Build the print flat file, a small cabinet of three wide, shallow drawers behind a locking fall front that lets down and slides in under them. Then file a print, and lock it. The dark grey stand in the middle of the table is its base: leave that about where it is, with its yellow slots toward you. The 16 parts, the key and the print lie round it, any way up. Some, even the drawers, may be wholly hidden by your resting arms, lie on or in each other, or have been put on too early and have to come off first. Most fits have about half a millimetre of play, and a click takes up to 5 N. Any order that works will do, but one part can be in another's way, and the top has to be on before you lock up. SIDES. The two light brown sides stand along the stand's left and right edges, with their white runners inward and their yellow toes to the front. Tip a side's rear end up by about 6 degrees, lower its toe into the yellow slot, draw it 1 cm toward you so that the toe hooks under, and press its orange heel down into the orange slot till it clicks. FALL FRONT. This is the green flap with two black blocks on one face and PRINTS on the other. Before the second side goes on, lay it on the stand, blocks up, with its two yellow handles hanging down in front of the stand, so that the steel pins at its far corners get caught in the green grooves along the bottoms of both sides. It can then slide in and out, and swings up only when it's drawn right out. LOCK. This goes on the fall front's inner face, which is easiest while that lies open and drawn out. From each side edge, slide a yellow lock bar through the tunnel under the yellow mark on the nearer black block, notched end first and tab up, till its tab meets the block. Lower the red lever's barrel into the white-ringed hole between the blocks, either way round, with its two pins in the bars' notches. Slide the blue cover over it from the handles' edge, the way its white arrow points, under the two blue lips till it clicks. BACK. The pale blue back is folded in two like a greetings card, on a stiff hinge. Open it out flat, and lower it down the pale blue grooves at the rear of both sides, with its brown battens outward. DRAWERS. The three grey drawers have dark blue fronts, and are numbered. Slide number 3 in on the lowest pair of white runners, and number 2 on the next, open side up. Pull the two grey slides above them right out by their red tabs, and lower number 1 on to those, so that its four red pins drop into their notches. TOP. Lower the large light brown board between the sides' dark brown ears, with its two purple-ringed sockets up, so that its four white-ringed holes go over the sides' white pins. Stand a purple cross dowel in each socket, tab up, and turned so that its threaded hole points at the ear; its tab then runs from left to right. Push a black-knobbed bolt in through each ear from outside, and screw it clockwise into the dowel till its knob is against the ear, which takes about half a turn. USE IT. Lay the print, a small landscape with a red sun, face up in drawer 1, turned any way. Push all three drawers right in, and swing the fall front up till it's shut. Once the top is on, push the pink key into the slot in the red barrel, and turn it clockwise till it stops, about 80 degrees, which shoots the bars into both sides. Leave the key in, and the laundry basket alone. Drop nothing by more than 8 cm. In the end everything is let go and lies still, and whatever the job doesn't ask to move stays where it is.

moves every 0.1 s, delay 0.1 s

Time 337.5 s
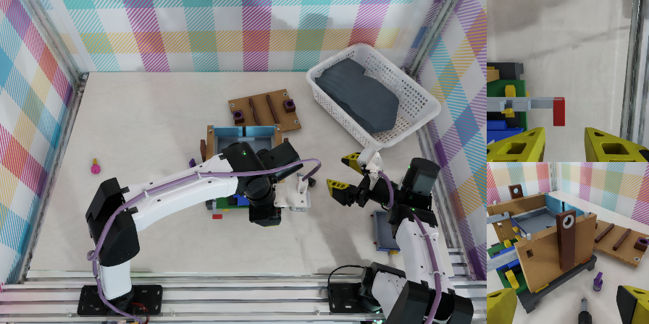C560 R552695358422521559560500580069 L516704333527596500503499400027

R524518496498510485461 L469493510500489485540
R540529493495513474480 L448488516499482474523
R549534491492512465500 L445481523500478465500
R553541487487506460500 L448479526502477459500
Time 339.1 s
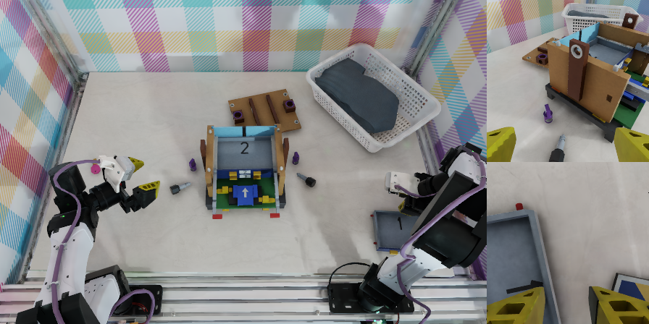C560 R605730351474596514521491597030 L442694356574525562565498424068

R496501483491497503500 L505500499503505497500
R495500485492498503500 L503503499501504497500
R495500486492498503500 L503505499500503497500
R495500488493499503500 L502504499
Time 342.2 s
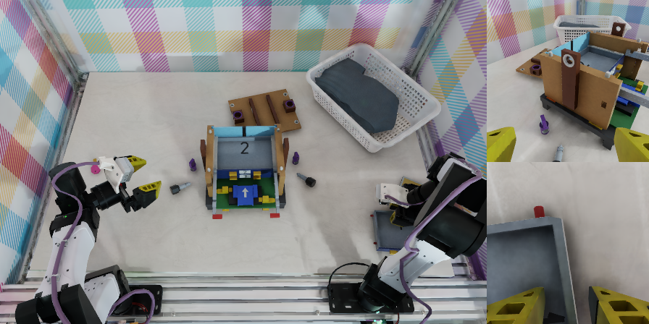C560 R601741347473596506519499598030 L443694356578521560561499421068

hold
hold
R498499500
R498499500
hold
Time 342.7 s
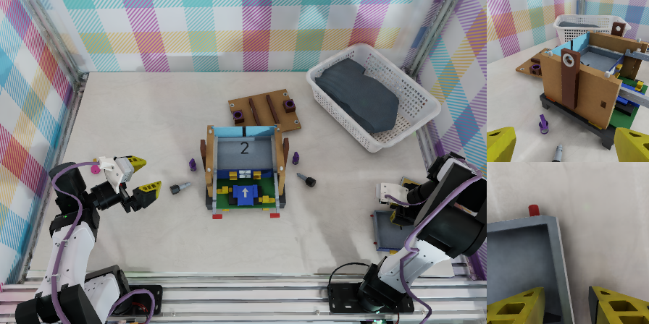C560 R601741348472596507519499598030 L443694356578521560561498421068

hold
hold
R499500499500500500470
R499500499500500500470
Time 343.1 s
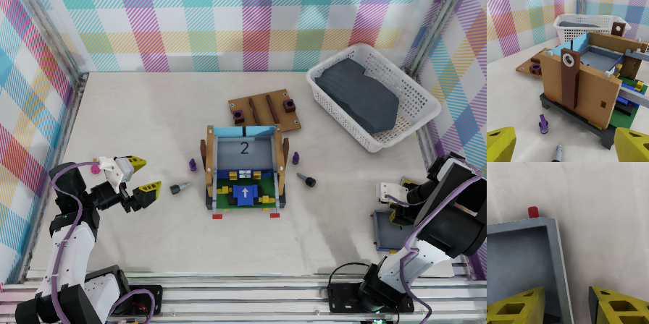C560 R601741348472596507520498598010 L443694356578521560561498421068

R499500499500500500490
hold
hold
hold
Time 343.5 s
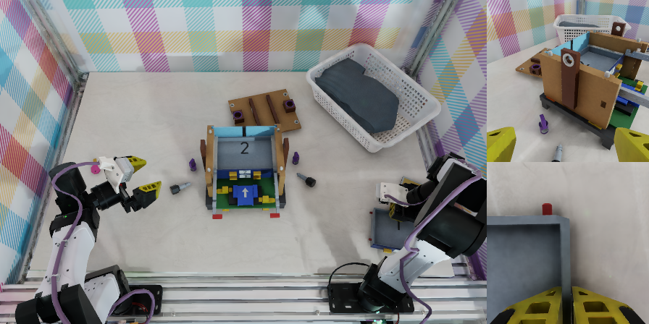C560 R601741348472596507520499598005 L443694356577521560561498421068

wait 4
R500490499
R500482498
R496470499
R493459500
R478449506500498499496
R463445508
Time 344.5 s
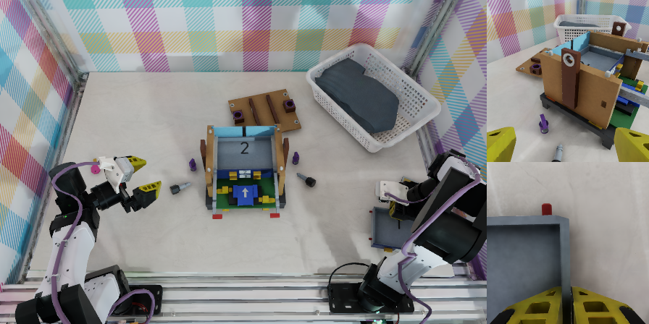C560 R598733348472596507517497598005 L443694356577521560561498421068

R448442507498499501496
R444441504497501502496
R444439505497503502496
R443439505497505502496
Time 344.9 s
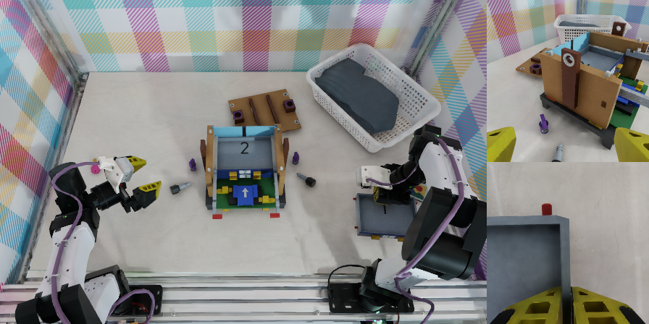C560 R580718353473596506508496600005 L443694356577521560561498421068

R443439504497506502496
R443439503498506502496
R442442503498506502496
R441445504498506502496
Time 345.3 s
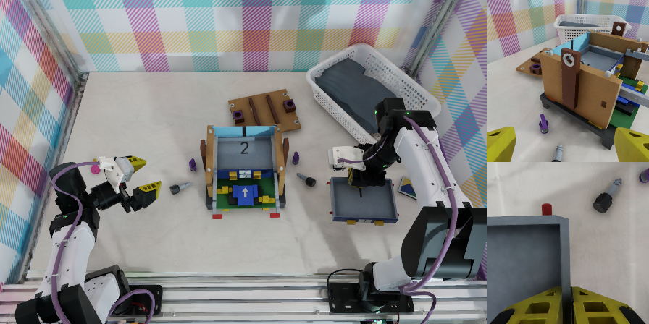C560 R560701356472596505504495600005 L443694356577521560561498421068

R438457506496506502496
R435470509495505501496
R433487511495505500496
R432496514497505500496
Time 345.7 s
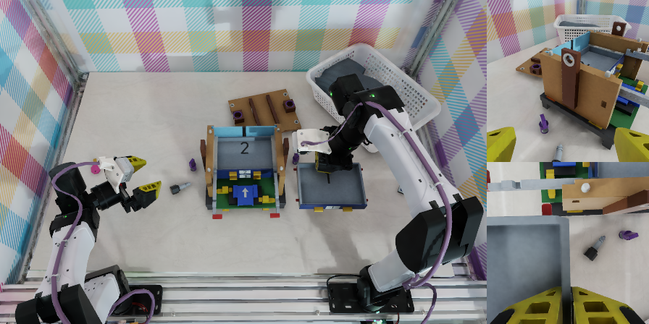C560 R536690358470595502499498600005 L443694356577521560561498421068

R432502517499505499496
R431503523502505500496
R431503528504505500496
R431503530505505501496
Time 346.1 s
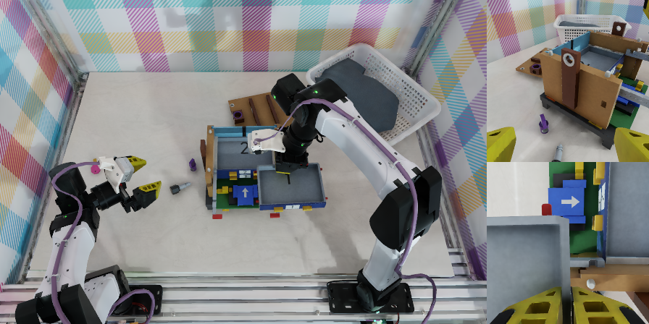C560 R514694358473596494496505600005 L443694356577521560561498421068

R440501529506505502496
R450501526506504502496
R467502521506504502496
R478503519506504502496
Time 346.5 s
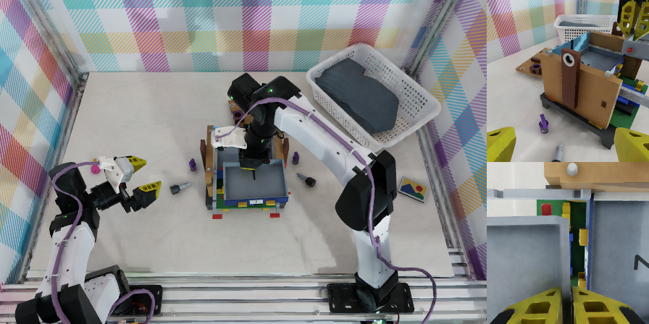C560 R496696363471596495495503600005 L443694356577521560561498421068

R488506516505504501496
R491508516506504501496
R492512516505504501496
R493516515505503501496
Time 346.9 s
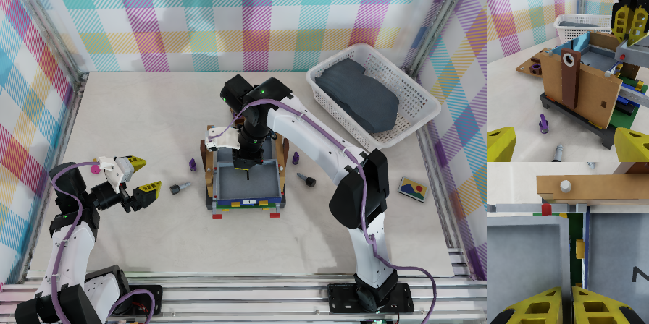C560 R495699363472596495496504600005 L443694356577521560561498421068

R493510514505503502496
R493504515506503502496
R492498515507503503496
R493497514506502503496
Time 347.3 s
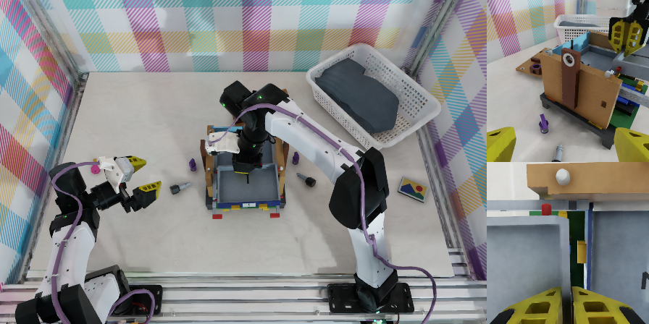C560 R495703363473596495497504600005 L443694356577521560561498421068

R494497513506502502496
R495496512506502502496
R496496511505502502496
R497497508504502501496
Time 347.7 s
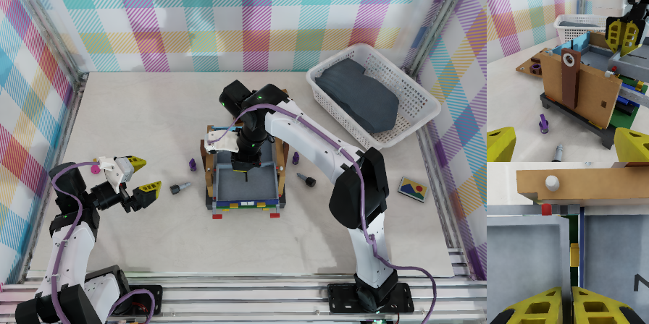C560 R494703365472596498498501600005 L443694356577521560561498421068

R498497505
R499497503
R499497502
R499497501
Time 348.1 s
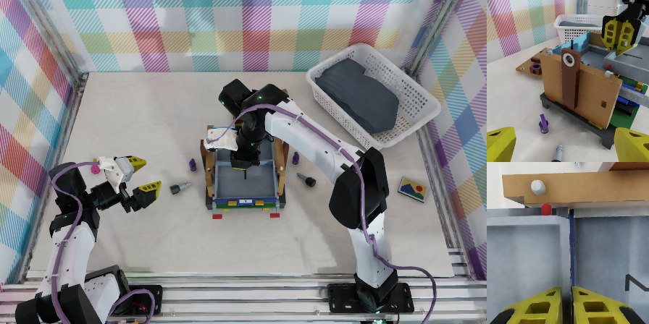C560 R494703366472596500499499600005 L443694356577521560561498421068

R499497501
R499497500
R499498500
hold
hold
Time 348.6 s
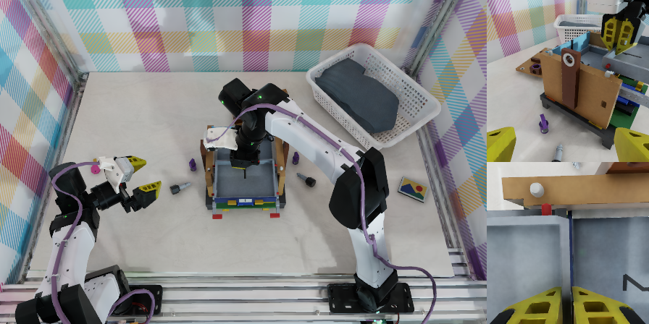C560 R494702367471596501499499600005 L443694356577521560561498421068

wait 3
R500502499
R500504498499499501496
R500506498
R500508498
R501510498
R502511497
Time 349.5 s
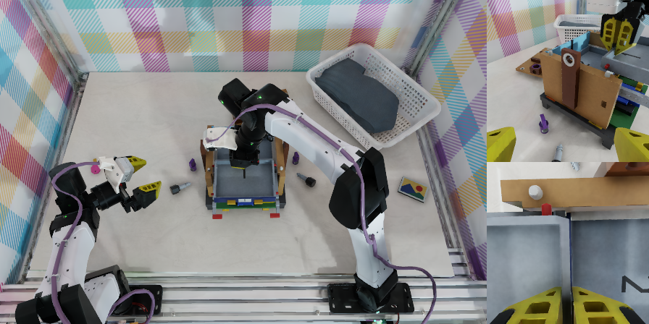C560 R494703367471596501499499600005 L443694356577521560561498421068

R502510497
R502509498500499500496
R501504498
hold
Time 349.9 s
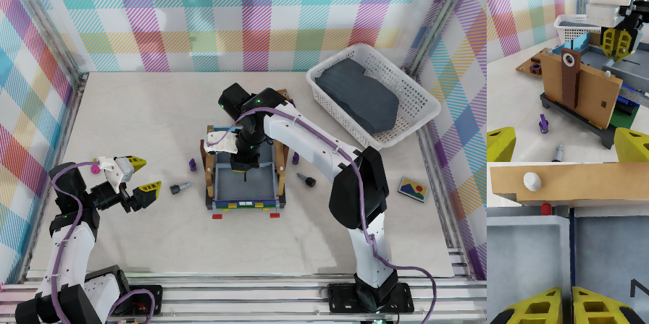C560 R494706367472596500499500600005 L443694356577521560561498421068

R501501498
R502501498
R502501498
R501500498
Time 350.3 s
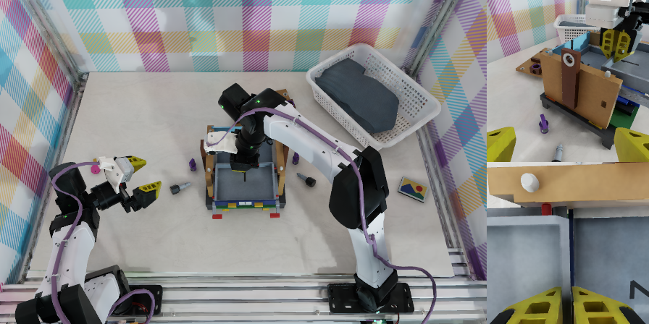C560 R494707366472596500499500600005 L443694356577521560561498421068

R501497499
R500495499
R500494499
R500495499
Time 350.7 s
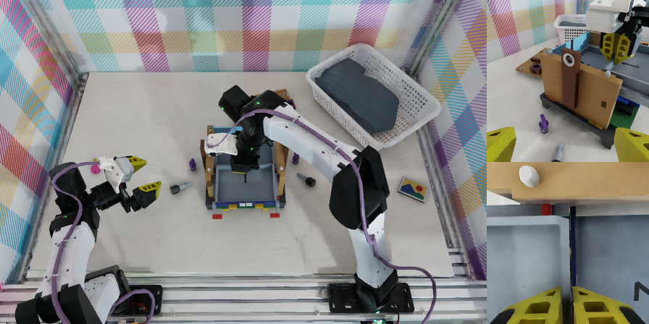C560 R494707366472596500499500600005 L443694356577521560561498421068

R500496500
hold
hold
hold
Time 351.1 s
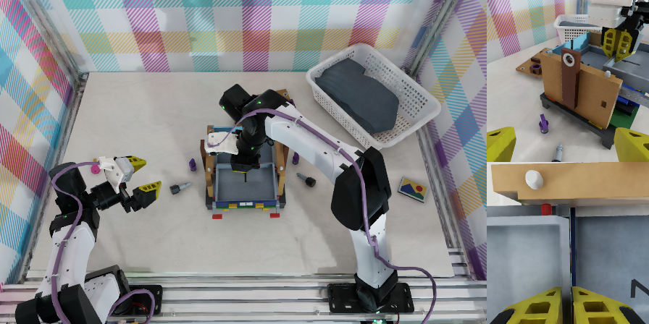C560 R494706366472596501498499600005 L443694356577521560561498421068

R500502500
R500504499
R499506500
R499508500
R499507500500501501496
R499508500
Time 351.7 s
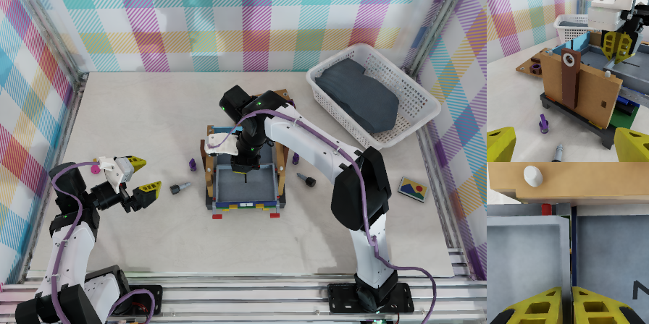C560 R494707366472596501498499600005 L443694356577521560561498421068

R499506500
R499503501
hold
hold
